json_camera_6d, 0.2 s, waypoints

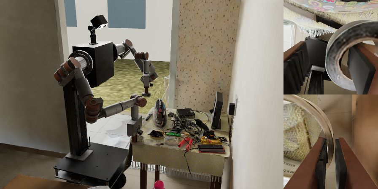R -45 291 1639, -1 94 34, -35 31 -88, 8. L 37 -18 1997, 2 97 24, 0 24 -97, 39. Camera 876, 0 -94 -34
{"right": {"position": [-0.045, 0.291, 1.639], "rotation": [0.936, 0.127, -0.330, -0.353, 0.312, -0.882], "gripper": 0.008}, "left": {"position": [0.037, -0.018, 1.997], "rotation": [1.000, -0.015, -0.006, -0.002, 0.243, -0.970], "gripper": 0.039}}

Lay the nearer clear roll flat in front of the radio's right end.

{"right": {"position": [-0.046, 0.260, 1.632], "rotation": [0.937, 0.126, -0.327, -0.350, 0.314, -0.882], "gripper": 0.000}, "left": {"position": [0.037, -0.018, 1.997], "rotation": [1.000, -0.015, -0.007, -0.003, 0.242, -0.970], "gripper": 0.038}}
